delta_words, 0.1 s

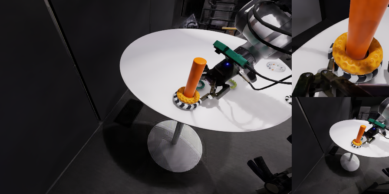R 195 394 400, -77 58 -25, -32 -1 95, 88. Camera 431, 0 73 69, 100 0 0

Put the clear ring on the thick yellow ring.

R right 46 up 19 away 12 tipnear 1 cw 1
